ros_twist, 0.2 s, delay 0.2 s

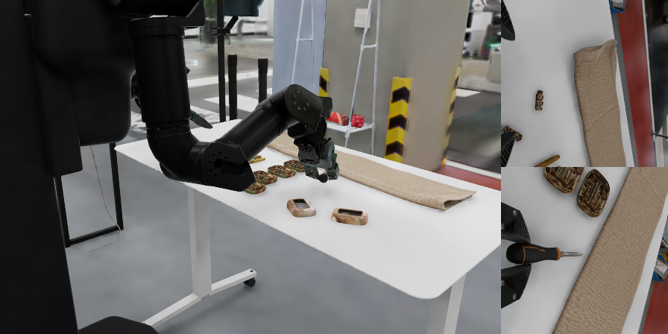R 507 -199 37, 63 31 -71, 46 -89 1, 26. L 515 299 71, 72 -38 -58, -41 -91 8, 96. Camera -428 -941 500, 63 70 -35, 74 -67 0

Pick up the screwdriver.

right_twist: {linear: {x: -0.015, y: 0.080, z: -0.005}, angular: {x: 0.01, y: 0.01, z: -0.69}}
right_gripper: {position: 0.000}
left_twist: {linear: {x: 0.000, y: 0.000, z: 0.000}, angular: {x: 0.00, y: 0.00, z: 0.00}}
left_gripper: {position: 0.096}
